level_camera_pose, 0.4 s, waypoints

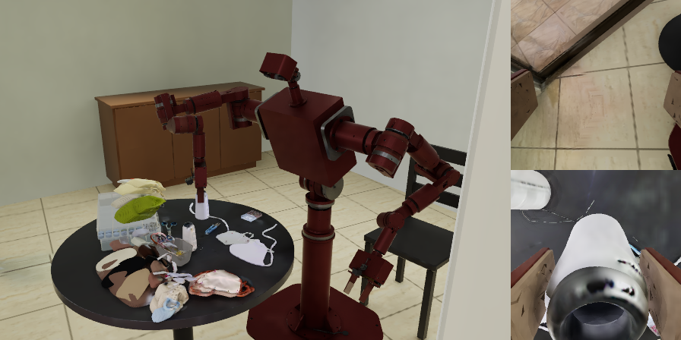R -206 681 1575, -2 100 -1, -16 1 99, 44. L 330 904 1281, -52 73 -44, -42 23 88, 74. Base. Camera 850, 0 34 94, 100 0 0
R449670644498600499484501599044 L583726570448573456458523588074 B500500500

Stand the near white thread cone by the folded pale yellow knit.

R442671663499600501485499599025 B500500499
